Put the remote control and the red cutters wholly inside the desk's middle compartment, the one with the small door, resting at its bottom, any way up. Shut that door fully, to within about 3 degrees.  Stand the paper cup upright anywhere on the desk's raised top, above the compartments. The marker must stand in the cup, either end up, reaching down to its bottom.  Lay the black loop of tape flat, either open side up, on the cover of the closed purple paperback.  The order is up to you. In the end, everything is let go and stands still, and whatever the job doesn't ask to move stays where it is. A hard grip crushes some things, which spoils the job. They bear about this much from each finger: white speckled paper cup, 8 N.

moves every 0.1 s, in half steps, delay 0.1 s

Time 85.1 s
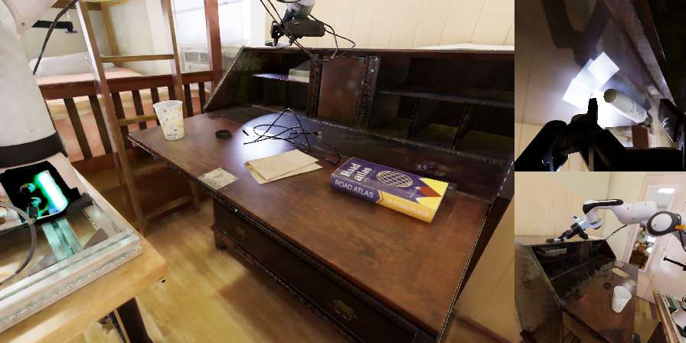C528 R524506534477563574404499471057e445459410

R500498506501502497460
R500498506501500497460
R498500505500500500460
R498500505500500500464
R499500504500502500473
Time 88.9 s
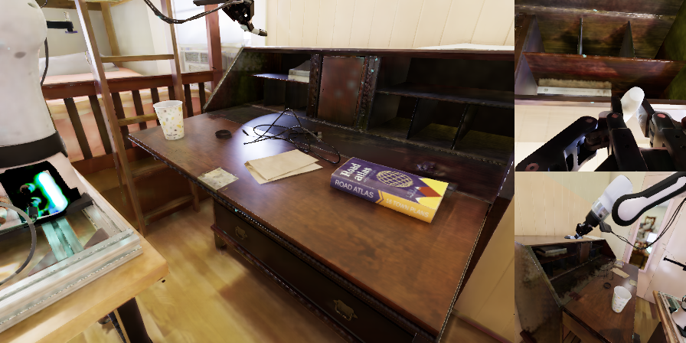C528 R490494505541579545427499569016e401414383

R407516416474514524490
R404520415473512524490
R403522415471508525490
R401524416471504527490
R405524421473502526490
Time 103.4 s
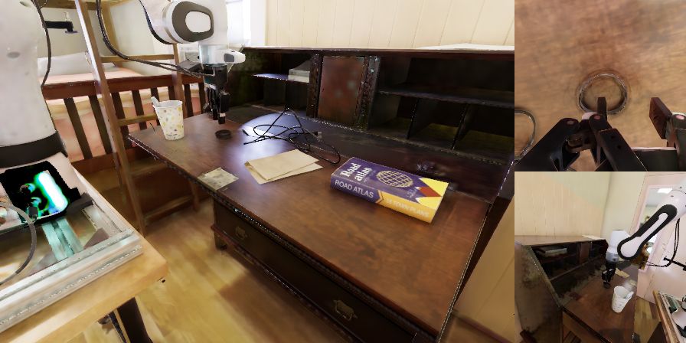C528 R467564453499600500450499586041e407418391

R507556508
R510544509
R510530509
R510520511
R510516511501498497460
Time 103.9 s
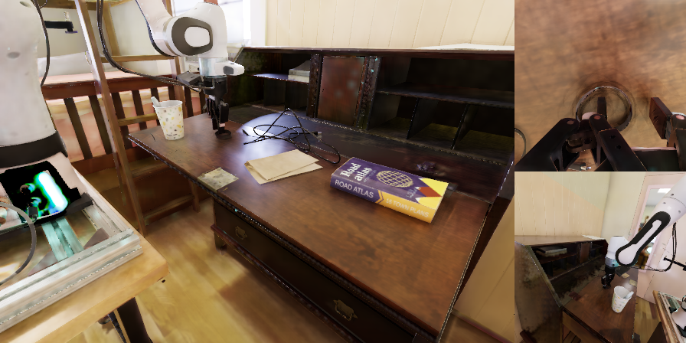C528 R466570452499600500450500586041e409420396

R510514511501498497460
R510514511499500498461
R510514509500500500471
R510514509500500500480
R509510507500500500489
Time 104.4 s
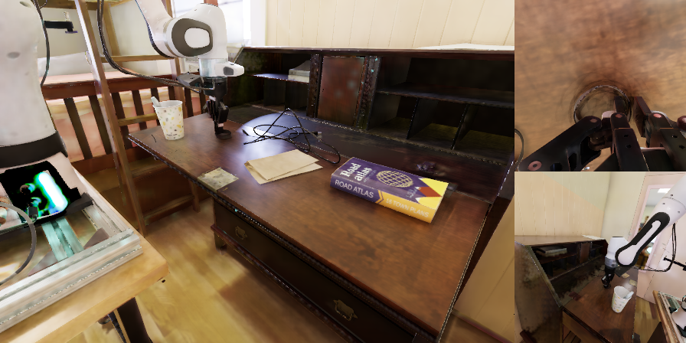C528 R467571453500600500449500586005e409421396

R508506506500500500495
R505508502500500500495
R504508501
R502508499
R502506499
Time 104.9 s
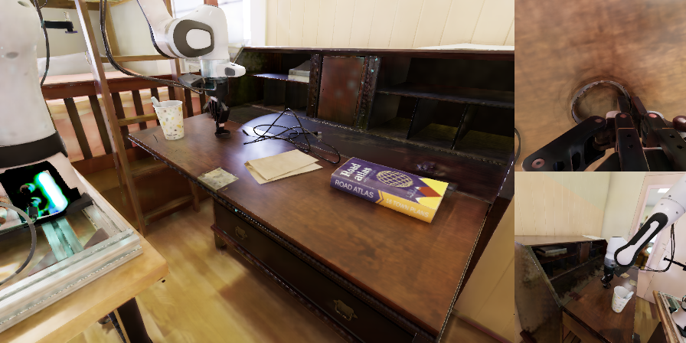C528 R467571454500600501449499586004e410421397

R502506499
R502506499
R504492501
R505478502
R508456504
R508436504
R504428499
R499422492
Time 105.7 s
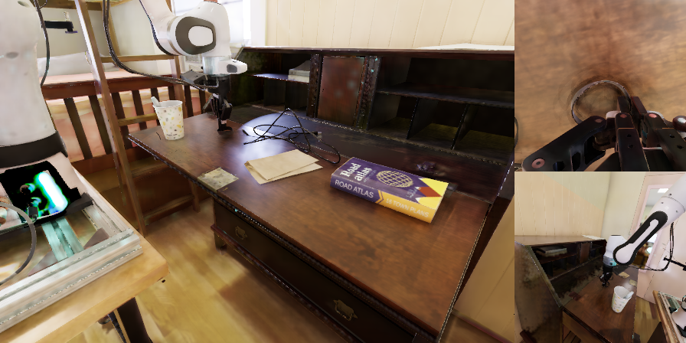C528 R470567457501600502449499586004e410421396

R493438487
R488456485
R487472481494502502496
R487480481494502502496
R487482481494502502496
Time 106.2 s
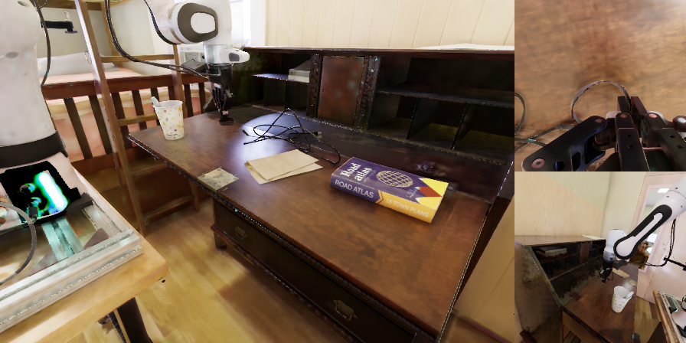C528 R471561457500600502448498586004e408419392

R488482485
R488484491
R490490495
R492498496
R497502497
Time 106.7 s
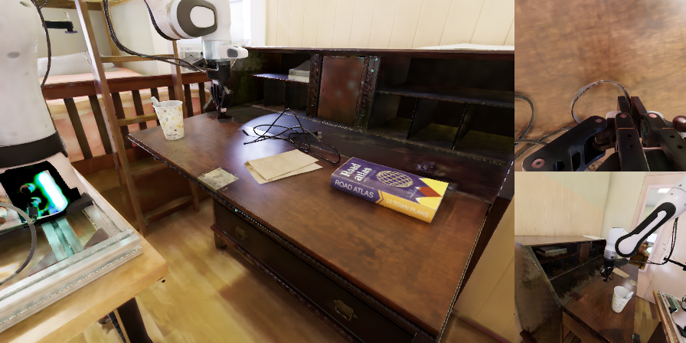C528 R469558455500600500449500586004e407418390

R499504498
R502504499
R503502501
R503502503
R503502503
R503502503
R503502503
R503502503
R503502503
R503502503
R503502503
R503502503
R503502503
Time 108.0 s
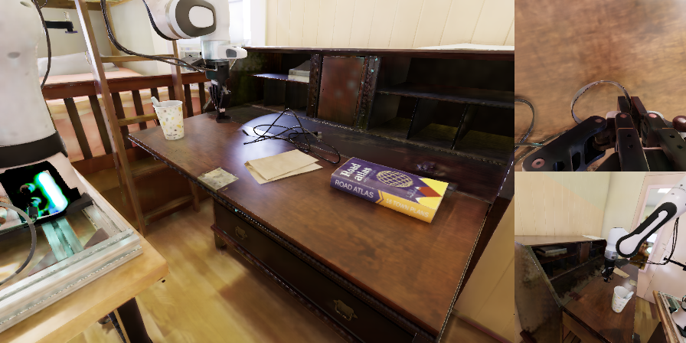C528 R469559455499600500449500586004e407417390

R503502501
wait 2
R511482494
R518462485
R534424471
R544390457
R560374436
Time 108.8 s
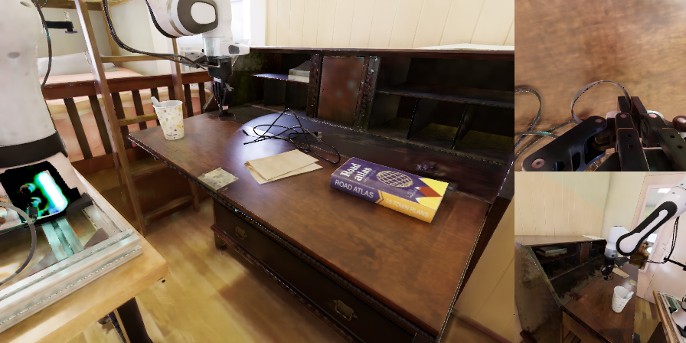C528 R473555454501600500449500586004e406417387

R572372420
R571404414
R567438413
R561466419
R541484441497498503496
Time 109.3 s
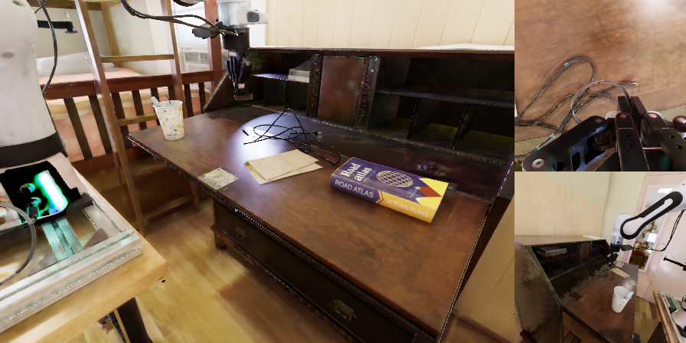C528 R487538441502600502450500587004e405413376

R542490445495498504496
R548494443496496506496
R560496435498496505496
R553498445498498505496
R553500445498498505496
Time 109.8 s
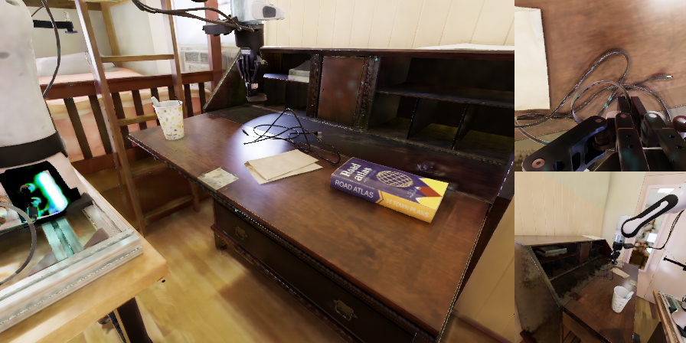C528 R498537428503600501450501586004e407414375

R556502449498498507496
R563504444500498506496
R552502454501500508496
R553504452501500508496
R555502451501498508496
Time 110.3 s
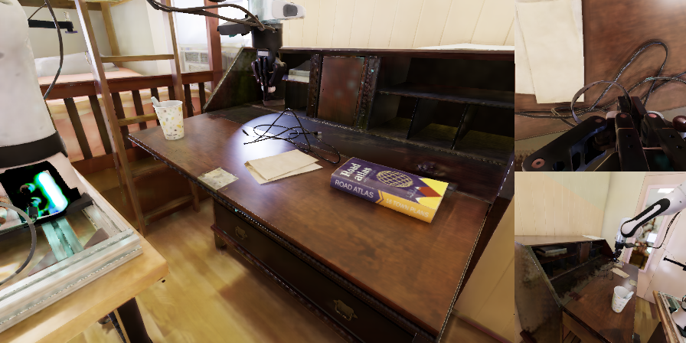C528 R509538418503600500450502586004e411415377

R563502444500498506496
R552502456500498506496
R554502454500500506496
R557504452501498508496
R566504445503498508496
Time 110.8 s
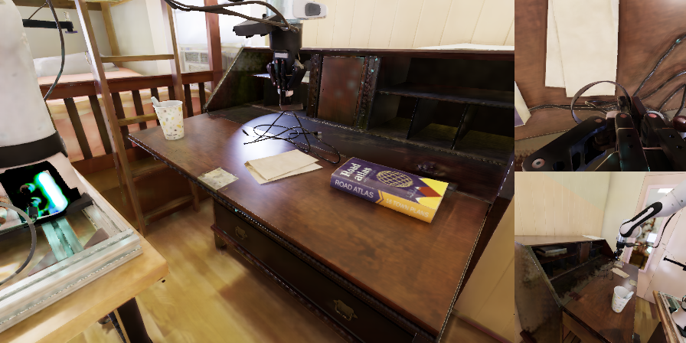C528 R519538408503600499450502586004e415417379

R554504456503498508496
R556504453502500506496
R558504454502500506496
R566504447503498508496
R555502457503498508496
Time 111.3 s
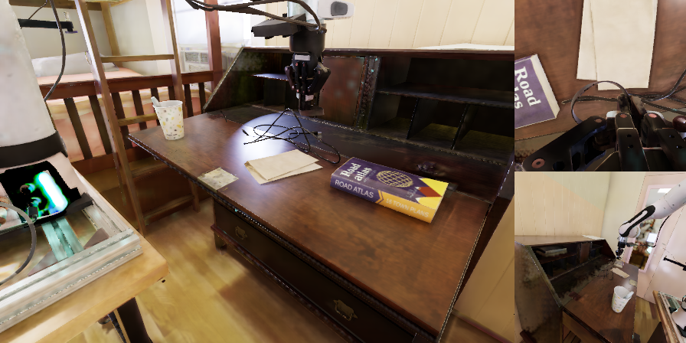C528 R529539399503600499450502586004e421420381

R558506454503498508496
R562508453502498506496
R569510448502498506496
R556508459502498506496
R555518457505498507496
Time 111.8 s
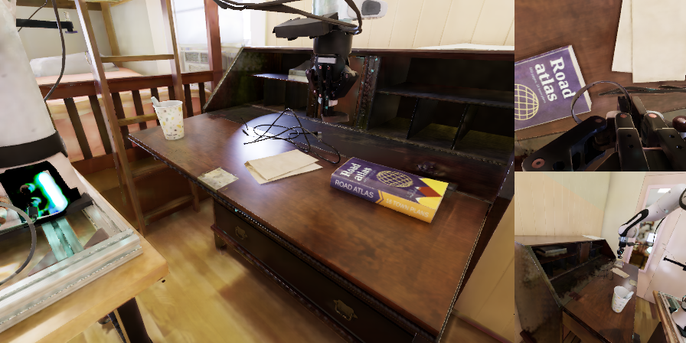C528 R539540388503600498450503586004e429425383

R558526459505498507496
R564534452505498507496
R553530463505498507496
R551542465505498507496
R551552470506498504496
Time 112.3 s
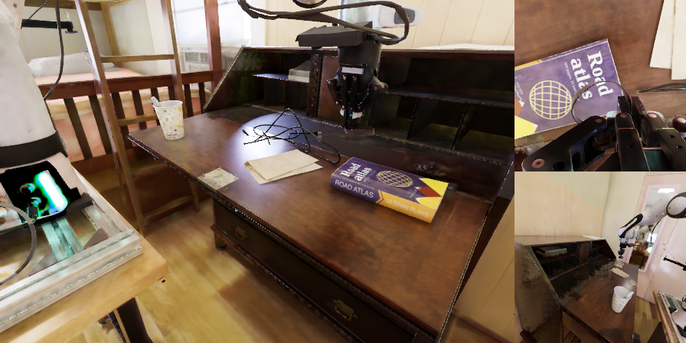C528 R549544378502600497450503586004e437431384

R553558469506498504496
R544550474506498504496
R543546478506498504496e551548482
R539540484508498504496e544542480
R534534488507500502496
